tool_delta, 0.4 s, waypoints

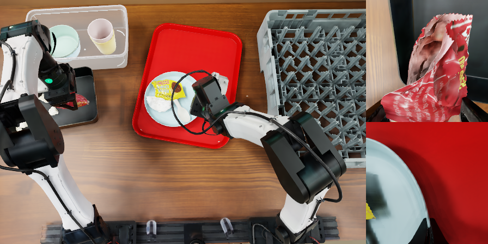R 61 892 365, -18 83 53, 93 32 -18, 3. L -310 807 342, 16 97 -17, -21 20 96, 57. Camera 914, 0 95 32, 100 0 0

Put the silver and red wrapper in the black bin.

R500500500500500500497 L521516567502502502495
